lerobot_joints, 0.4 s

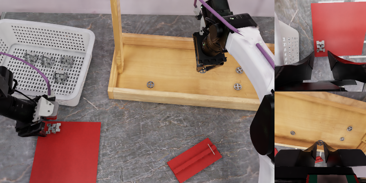R joints 13 126 114 -57 3 6, 468 -189 102, 36 7 -93, 14 -99 -2, 24. L joints 11 101 61 -57 37 102, 285 286 32, 0 -61 -79, -100 -2 2, 49. Camera -23 -3 841, 47 2 -88, 3 -100 0
{"right_j1.pos": 13.0, "right_j2.pos": 125.7, "right_j3.pos": 114.2, "right_j4.pos": -57.3, "right_j5.pos": 2.6, "right_j6.pos": 5.8, "right_grip.pos": 28, "left_j1.pos": 11.1, "left_j2.pos": 101.4, "left_j3.pos": 61.1, "left_j4.pos": -57.0, "left_j5.pos": 36.8, "left_j6.pos": 102.0, "left_grip.pos": 58}

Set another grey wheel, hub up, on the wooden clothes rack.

{"right_j1.pos": 21.3, "right_j2.pos": 121.7, "right_j3.pos": 110.1, "right_j4.pos": -56.6, "right_j5.pos": 7.8, "right_j6.pos": 15.1, "right_grip.pos": 0, "left_j1.pos": 11.3, "left_j2.pos": 101.5, "left_j3.pos": 60.2, "left_j4.pos": -55.8, "left_j5.pos": 36.8, "left_j6.pos": 101.6, "left_grip.pos": 57}
